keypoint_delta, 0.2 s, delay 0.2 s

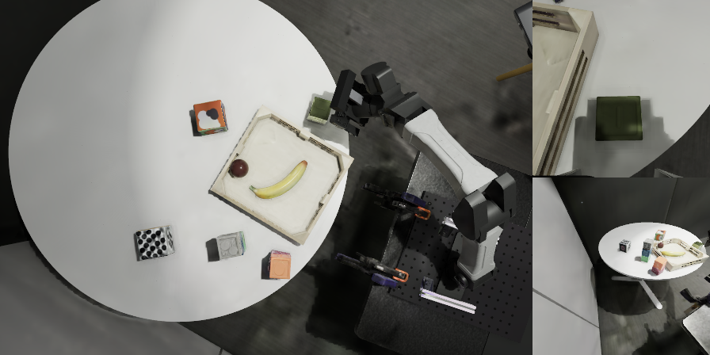R 203 999 224, -57 80 17, 31 2 95, 74. Camera 1073, -1 100 5, 100 1 0

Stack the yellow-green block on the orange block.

R494492504499500507493495499
